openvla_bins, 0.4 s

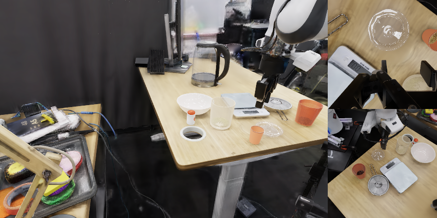R 339 -22 646, 0 87 49, -71 35 -62, 55. Camera 411, -2 -88 -48

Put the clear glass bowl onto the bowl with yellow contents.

143 143 130 127 125 124 158
